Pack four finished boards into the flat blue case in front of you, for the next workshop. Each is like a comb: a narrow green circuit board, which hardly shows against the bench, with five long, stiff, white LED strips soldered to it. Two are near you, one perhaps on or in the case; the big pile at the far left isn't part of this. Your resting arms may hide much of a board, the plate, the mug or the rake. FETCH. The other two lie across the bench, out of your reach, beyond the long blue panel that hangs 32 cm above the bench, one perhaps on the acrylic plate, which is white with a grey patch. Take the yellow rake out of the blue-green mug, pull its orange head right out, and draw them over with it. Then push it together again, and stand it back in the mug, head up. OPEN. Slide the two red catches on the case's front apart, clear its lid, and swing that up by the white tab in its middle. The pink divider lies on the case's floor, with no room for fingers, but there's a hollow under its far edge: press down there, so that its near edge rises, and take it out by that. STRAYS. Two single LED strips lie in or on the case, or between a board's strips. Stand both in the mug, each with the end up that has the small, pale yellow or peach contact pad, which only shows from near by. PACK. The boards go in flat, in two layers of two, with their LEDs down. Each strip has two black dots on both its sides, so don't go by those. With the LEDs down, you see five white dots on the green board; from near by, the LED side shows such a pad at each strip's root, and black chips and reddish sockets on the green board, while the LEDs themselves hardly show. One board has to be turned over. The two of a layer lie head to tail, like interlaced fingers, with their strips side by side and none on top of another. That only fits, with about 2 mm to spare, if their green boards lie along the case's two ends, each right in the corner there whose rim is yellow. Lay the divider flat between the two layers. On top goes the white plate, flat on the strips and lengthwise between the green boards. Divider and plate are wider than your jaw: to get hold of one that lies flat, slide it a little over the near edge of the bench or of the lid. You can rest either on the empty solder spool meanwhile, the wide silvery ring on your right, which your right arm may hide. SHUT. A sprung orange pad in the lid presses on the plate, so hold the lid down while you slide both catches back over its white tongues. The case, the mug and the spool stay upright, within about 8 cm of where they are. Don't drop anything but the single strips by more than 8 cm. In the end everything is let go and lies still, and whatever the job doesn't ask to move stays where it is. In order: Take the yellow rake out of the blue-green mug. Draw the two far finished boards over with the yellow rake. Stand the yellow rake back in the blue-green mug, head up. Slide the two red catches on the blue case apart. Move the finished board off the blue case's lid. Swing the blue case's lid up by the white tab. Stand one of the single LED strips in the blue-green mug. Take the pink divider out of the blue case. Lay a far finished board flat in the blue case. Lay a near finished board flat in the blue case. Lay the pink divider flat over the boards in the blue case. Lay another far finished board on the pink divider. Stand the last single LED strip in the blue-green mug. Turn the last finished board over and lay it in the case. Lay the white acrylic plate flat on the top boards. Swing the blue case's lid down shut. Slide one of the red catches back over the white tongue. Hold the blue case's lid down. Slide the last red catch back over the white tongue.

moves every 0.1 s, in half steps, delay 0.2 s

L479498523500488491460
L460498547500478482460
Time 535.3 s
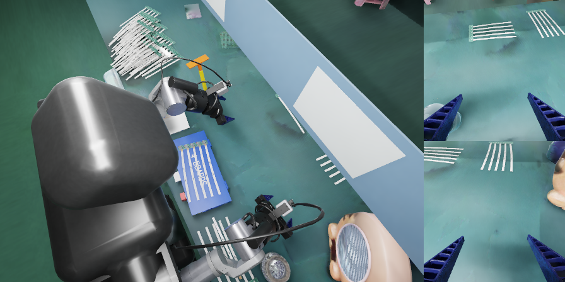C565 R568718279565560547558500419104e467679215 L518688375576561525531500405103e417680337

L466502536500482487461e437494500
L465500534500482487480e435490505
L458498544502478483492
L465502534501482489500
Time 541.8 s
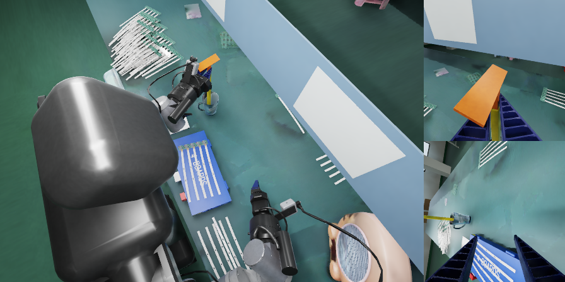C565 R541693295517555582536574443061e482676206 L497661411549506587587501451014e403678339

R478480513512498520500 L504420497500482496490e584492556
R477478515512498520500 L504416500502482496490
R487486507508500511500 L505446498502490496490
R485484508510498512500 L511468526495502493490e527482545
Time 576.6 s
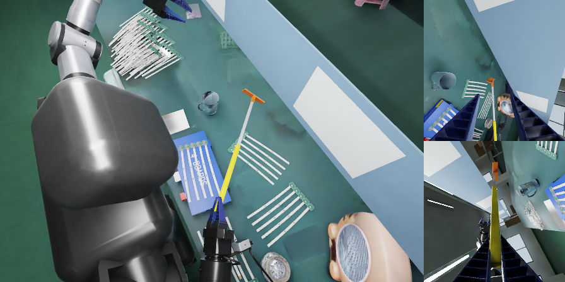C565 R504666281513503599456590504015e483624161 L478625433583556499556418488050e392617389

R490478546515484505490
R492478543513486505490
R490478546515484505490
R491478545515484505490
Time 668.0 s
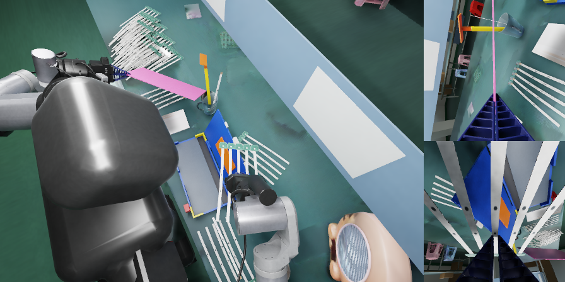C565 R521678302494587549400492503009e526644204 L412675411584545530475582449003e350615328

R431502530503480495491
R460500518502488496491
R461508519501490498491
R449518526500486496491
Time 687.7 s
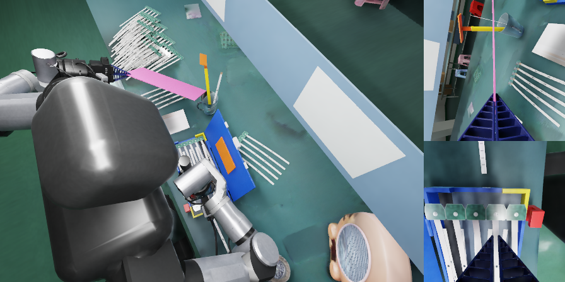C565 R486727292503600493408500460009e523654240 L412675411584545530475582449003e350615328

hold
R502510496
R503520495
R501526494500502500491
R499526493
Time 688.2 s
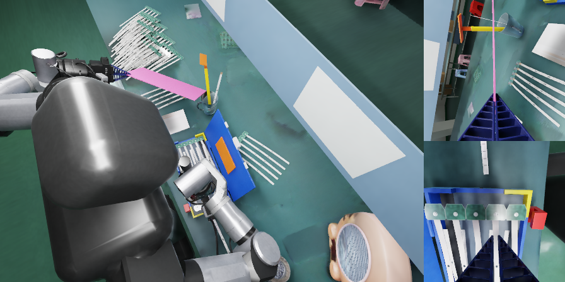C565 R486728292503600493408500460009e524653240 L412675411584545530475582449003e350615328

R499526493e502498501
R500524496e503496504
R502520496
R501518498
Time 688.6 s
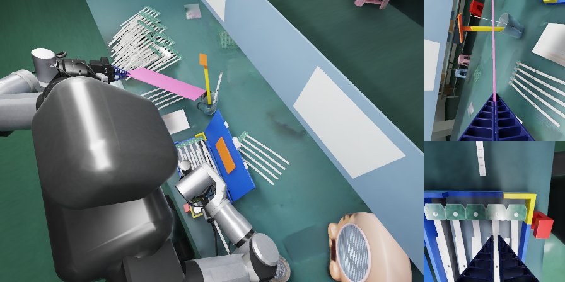C565 R486734291503600493408500461009e523654238 L412675411584545530475582449003e350615328

R496516498
R496508495
R494504490
R495500493
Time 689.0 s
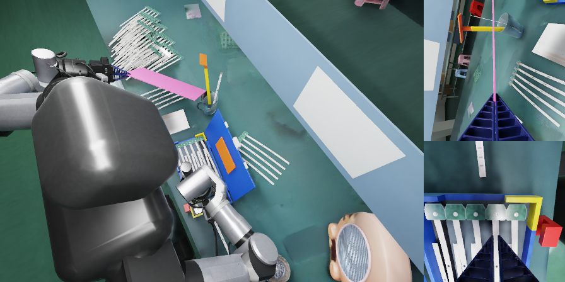C565 R486737290503600493408501461009e523654238 L412675411584545530475582449003e350615328

R496506495
R498510499
R498508499
hold
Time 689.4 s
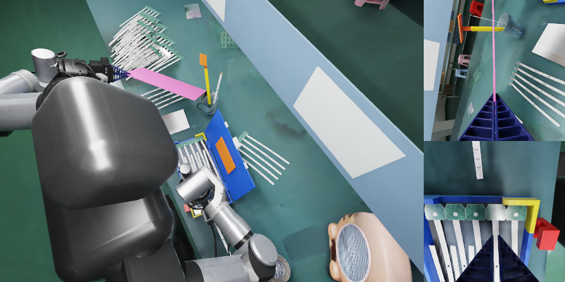C565 R486738289503600493408501461009e523655238 L412675411584545530475582449003e350615328

hold
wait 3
R500500500500502500514
R500500500500502500511
R500500500500500500508
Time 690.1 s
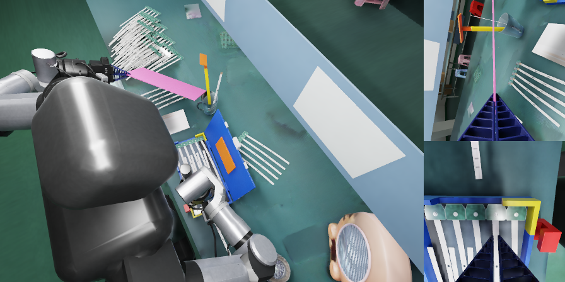C565 R486738289503600493408500461010e523655238 L412675411584545530475582449003e350615328

hold
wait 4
R500472500
R500444500
R514444480504500500500
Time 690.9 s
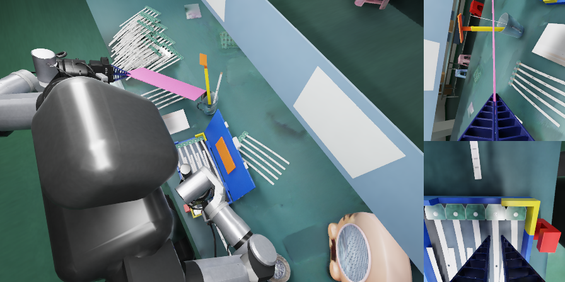C565 R485738289503600493408500461019e523654237 L412675411584545530475582449003e350615328

R526458457508500502500
R520474461505500503500
R516490459507498504500
R524498447509498505500
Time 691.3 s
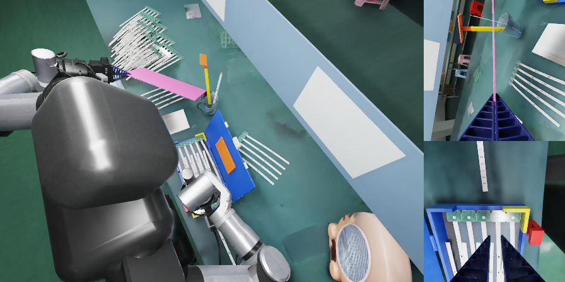C565 R489728284503600496408501462019e527649229 L412675411584545530475582449003e350615328

R530500437508498506500
R528502440509498505500
R532506438509500505500e485462396
R527506438508500506500e478460401
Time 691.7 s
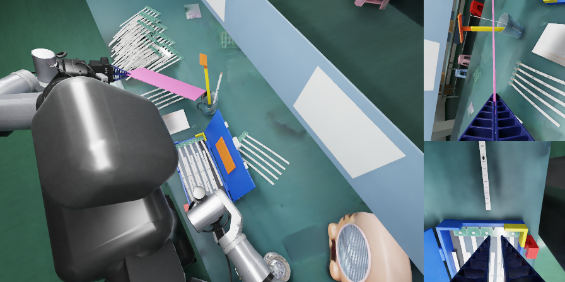C565 R495728273500600502408501460019e529642212 L412675411584545530475582449003e350615328

R531506439509502505500
R531508439509500505500
R531508439509500505500
R532510438507500504500
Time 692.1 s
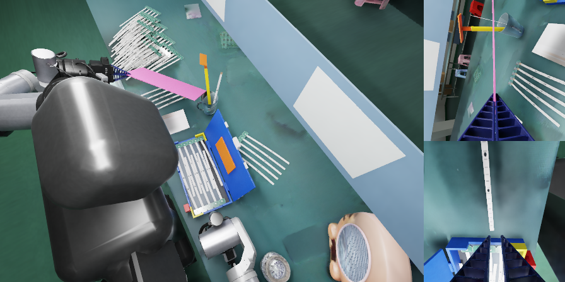C565 R502729261496599509409501459019e525632193 L412675411584545530475582449003e350615328

R533510436507500504500
R532508438509500505500
R533510436509500505500
R535510435507502504500
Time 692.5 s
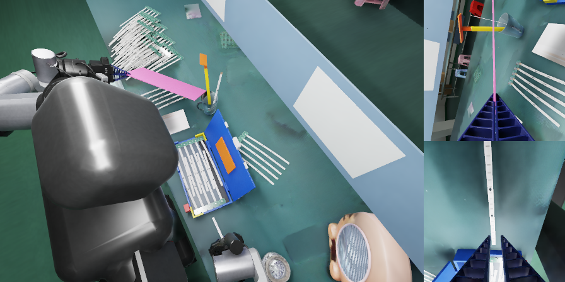C565 R508730249493598517409501458019e521620182 L412675411584545530475582449003e350615328

R535510439505502503500
R522506462
R520504470504502502500
R518502473505500503500
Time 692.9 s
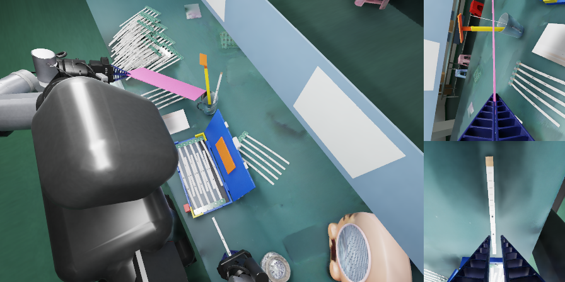C565 R514732237490597522410500457019e517612177 L412675411584545530475582449003e350615328

R523504467502500501500
R516504477504500502500
R514504480
R509502482
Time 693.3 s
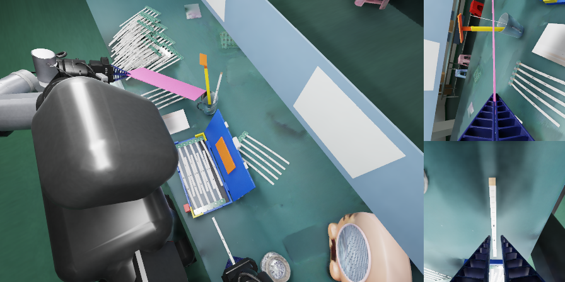C565 R517733232488596525410500456019e516610176 L412675411584545530475582449003e350615328

R509500487502500501500
R508500488
R509502487
R506502488502500501500e490504493
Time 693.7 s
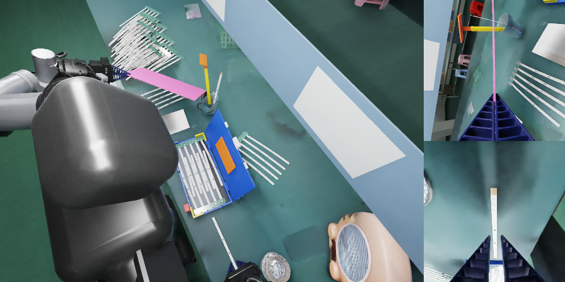C565 R519733229487596527410500457019e515610175 L412675411584545530475582449003e350615328

R505502489e490504493
R504500493
hold
hold
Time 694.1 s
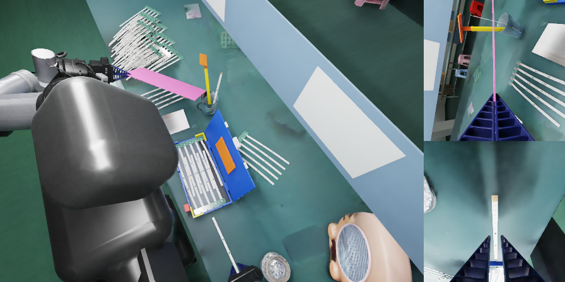C565 R520733227487595527410500457019e514610175 L412675411584545530475582449003e350615328

hold
L502514474501510498498
L503528445501518494498
L503536437501518494498
L501522462500510496498
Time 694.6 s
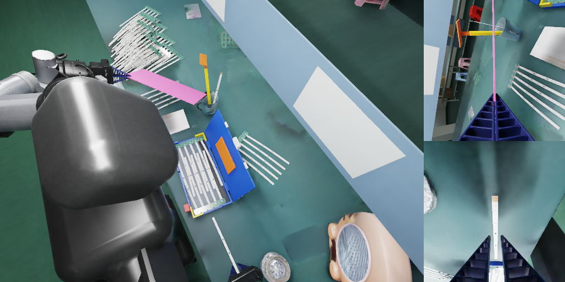C565 R521733227487595527410500457019e514610174 L412677407586543526473583451003e350617327

L507522463500512496498
L515530449503516495498
L517536439503518495498
L511522465502512496498
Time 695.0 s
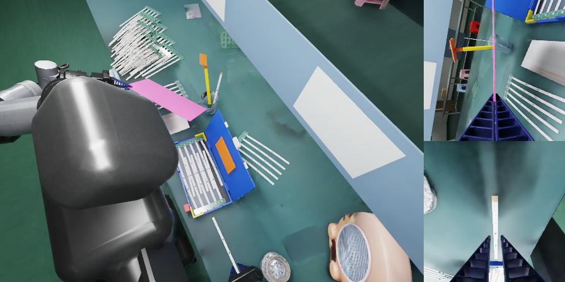C565 R521733227487595527410500457019e514610174 L414683397590540517471585455003e351622325

L518524469500512496498
L531532457503516495498
L538538447504518493498
L523522469502510496498
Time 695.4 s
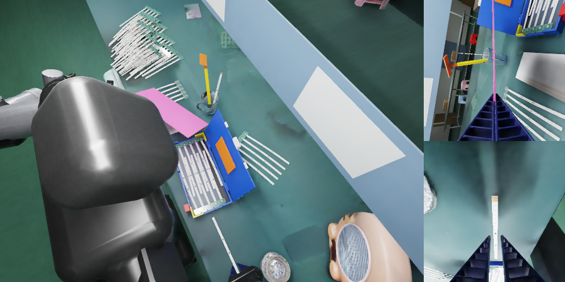C565 R520733227487595527410500457019e514610174 L418688388593537508469586460003e352627325

L525522472500510496498
L536530460503516495498
L544538453503518495498
L527522473502510496498
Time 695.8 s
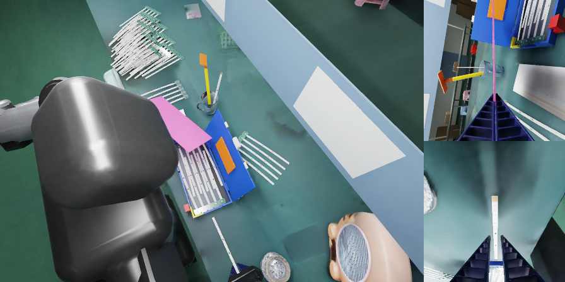C565 R520733227487595527410500457019e514610174 L424694380594533499468588465003e353632325

L528522472502510496498
L536532460505514496498
L542536452503516495498
L526522471500510496498
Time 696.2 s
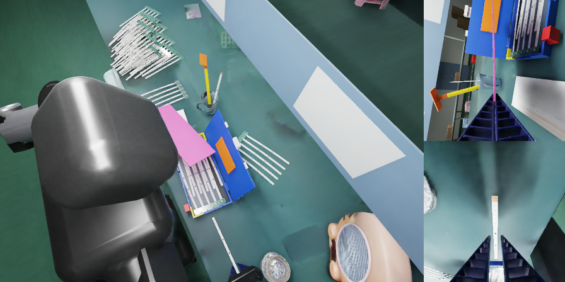C565 R520733227487595527410500457019e514610174 L431700373595531491468590471003e355638326

L526522471502510496498
L535532462505514496498
L543536455503516495498
L528522472502510496498
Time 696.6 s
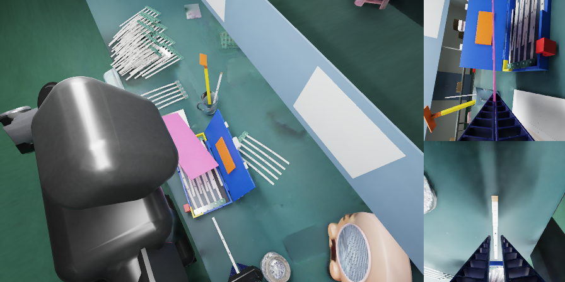C565 R520733227487595527410500457019e514610174 L437706365594528482468592476003e357643327

L528522472502510496498
L537532463503514495498
L543534459503516495498
L529522474502510496498
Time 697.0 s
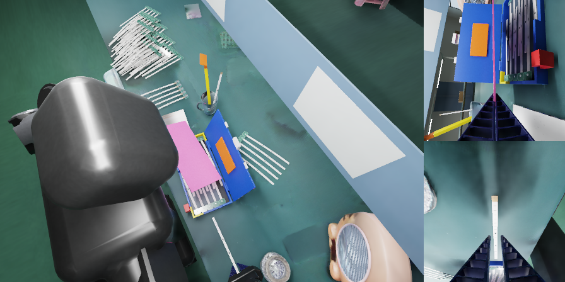C565 R520733227487595527410500457019e514610174 L444712358593526474469593481003e360649328

L523518480501506498498
L524520479503506499498
L525518481504506497498
L521514486
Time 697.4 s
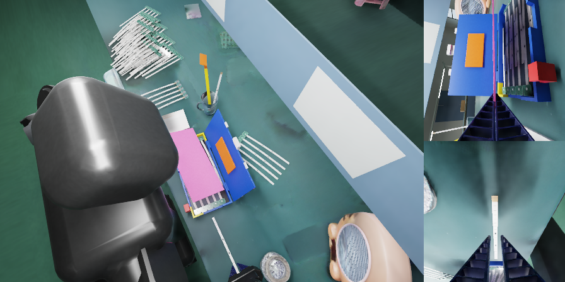C565 R520733227487595527410500457019e514610174 L451716353592524468470594485003e364654330

L515512488501504498498
L513508488
L509508491
L508508493500502500498
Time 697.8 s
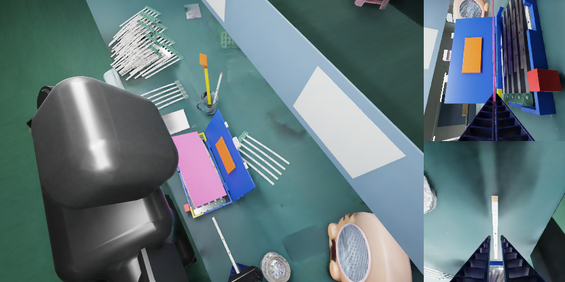C565 R520733227487595527410500457019e514610174 L455719350591524466471595487003e366657330

L508508493
L508506493501504498498
L508506493
L505504496
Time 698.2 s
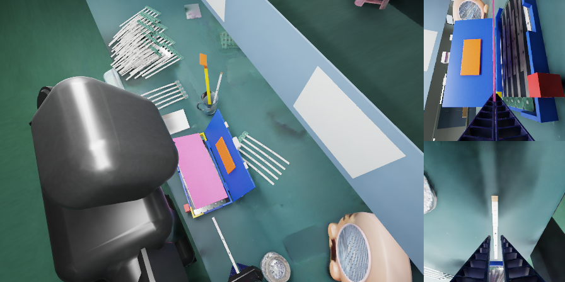C565 R520733227487595527410500457019e514610174 L456720348591523465471595488003e367658331

L502504496
hold
hold
hold
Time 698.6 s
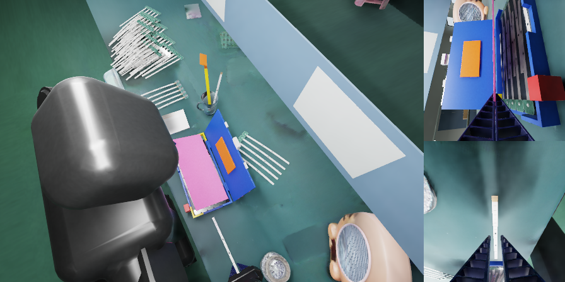C565 R520733227487595527410500457019e514610174 L457721348590523464471595488003e368659331

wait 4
L501508498
L502514496502502501498
L503514495
L502510496
L502510496
L501510498
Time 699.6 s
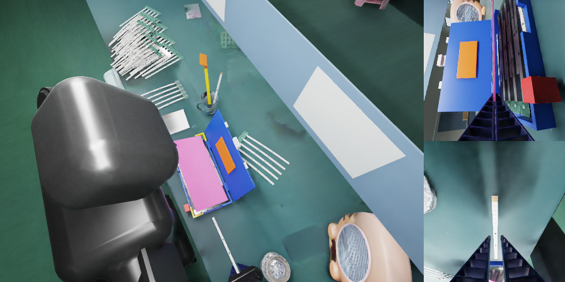C565 R520733227487595527410500457019e514610174 L458724347590524463471595490003e370660332

L500510500
L500510500
L501506498
hold
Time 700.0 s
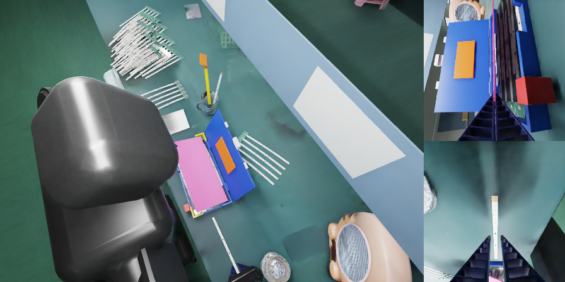C565 R520733227487595527410500457019e514610174 L458726347590524463471595490003e371661332

hold
hold
L499506497510504512526
L501514498522508523526
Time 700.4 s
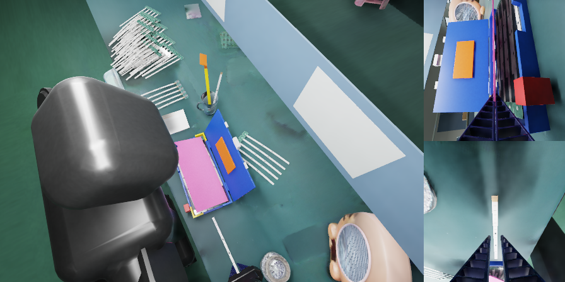C565 R520733227487595527410500457019e514610174 L458726347590523463471595489003e371661332

L503508499527508523518
L504508497527508523500
L503510499528508523500
L503510499528508523500
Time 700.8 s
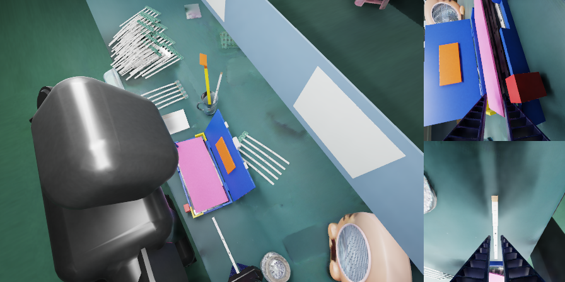C565 R520733227487595527410500457019e514610174 L458730347583543464456590505027e366656333

L494508504520506519500
L485506508514504512500
L475504514508502506500
L469504518
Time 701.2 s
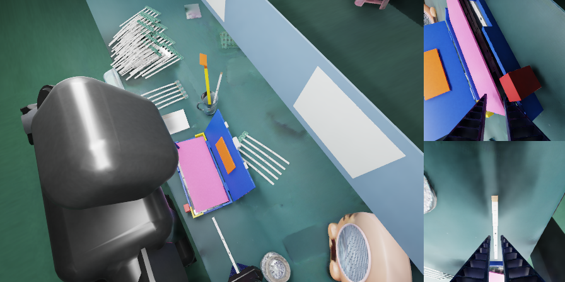C565 R520733227487595527410500457019e514610174 L458732347574560469445580522027e362650336

L463494524
L461484527
L477446524504504502500
L495414520507508499500
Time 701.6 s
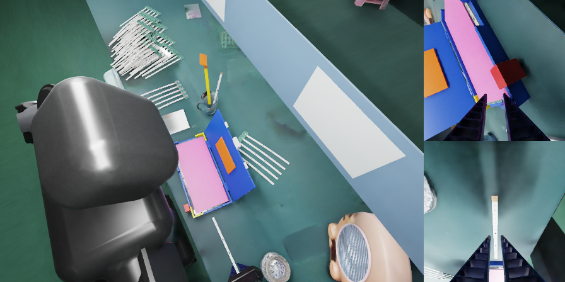C565 R520733227487595527410500457019e514610174 L452730350573562469443579524027e360646336

L530418506515520497500
L557442498520528497500
L572446499522532496500e519500564
L571448498522532496500
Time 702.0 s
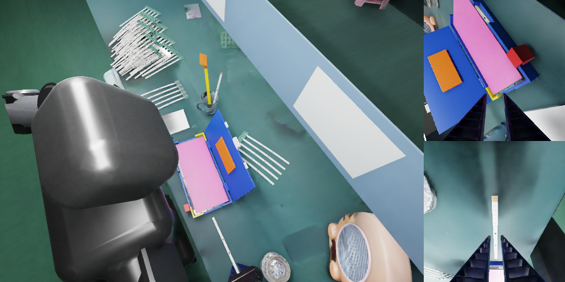C565 R520733227487595527410500457019e514610174 L454717353569564467446576535027e357638342

L572446499522532496500
L571448498522532496500
L572446496522532496500
L569446492521532497500
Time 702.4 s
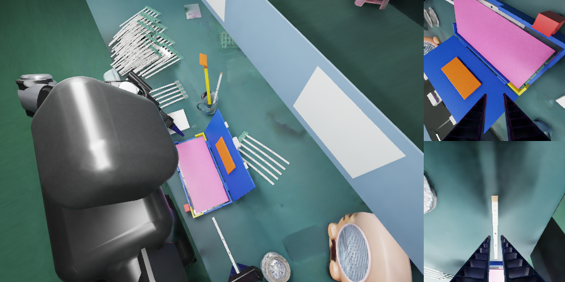C565 R520733227487595527410500457019e514610174 L468707353562569463458570558027e363638357

L569442492522532496500
L569442492521532497500
L569444492521532497500
L570446495521532497500e595492564
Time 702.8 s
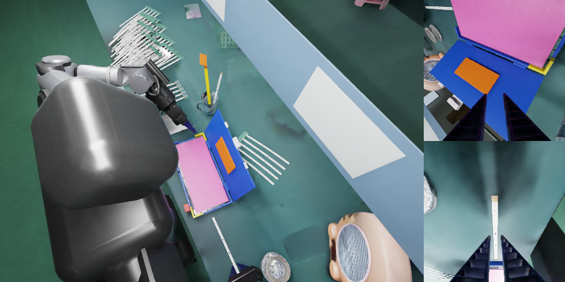C565 R520733227487595527410500457019e514610174 L482696353554574461474559576027e376636374

L568456499521530499500
L568462499519528498500
L548474498513518500500
L550480499513518500500
